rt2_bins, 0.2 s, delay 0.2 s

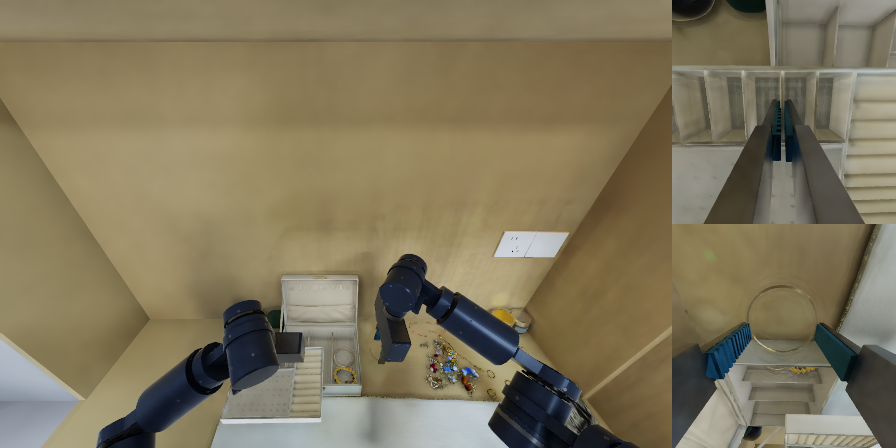R 510 -123 81, 1 12 -99, -100 -1 -1, 60. L 469 154 92, 26 0 -97, 1 -100 0, 3. Base. Camera 145 1 716, 85 0 -52, 0 -100 0

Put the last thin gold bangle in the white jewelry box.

0 132 154 129 134 131 126 106 128 128 128 128 128 128 255 128 128 128
